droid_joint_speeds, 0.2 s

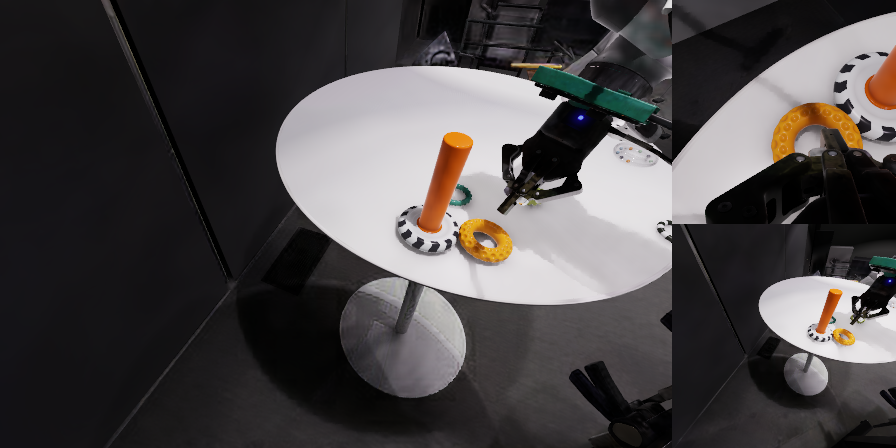R joints -4 26 3 -122 51 126 40, 517 121 81, -11 65 -75, 98 17 0, 0. Camera 294 519 431, 62 -29 -73, -42 -91 0

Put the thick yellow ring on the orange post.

[0.10, 0.10, -0.01, 0.00, 0.00, 0.19, 0.03, 1.00]
